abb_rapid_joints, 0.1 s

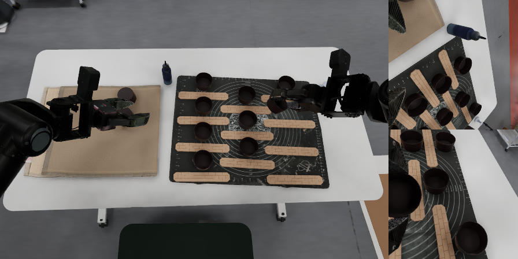R joints -46 -48 34 -64 -105 66 -18, 554 -291 100, 38 44 -81, -12 -85 -52, 62. L joints -30 46 -32 -99 61 50 -16, 519 132 116, 42 -66 -62, -62 -71 34, 79. Camera 152 -1 854, 38 -3 -93, -2 -100 2
T_ROB_R: MoveAbsJ [-46.3,-48.0,34.0,-64.0,-105.2,65.5,-18.4], vmax, fine, tool0;
T_ROB_R: g_MoveTo 61.5;
T_ROB_L: MoveAbsJ [-30.3,46.5,-32.4,-99.0,60.8,50.1,-15.5], vmax, fine, tool0;
T_ROB_L: g_MoveTo 79.4;

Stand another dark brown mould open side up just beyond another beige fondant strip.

T_ROB_R: MoveAbsJ [-46.5,-49.2,36.0,-68.1,-98.4,63.5,-19.0], vmax, fine, tool0;
T_ROB_R: g_MoveTo 50.7;
T_ROB_L: MoveAbsJ [-34.4,47.1,-34.9,-98.7,57.8,54.7,-13.8], vmax, fine, tool0;
T_ROB_L: g_MoveTo 79.8;
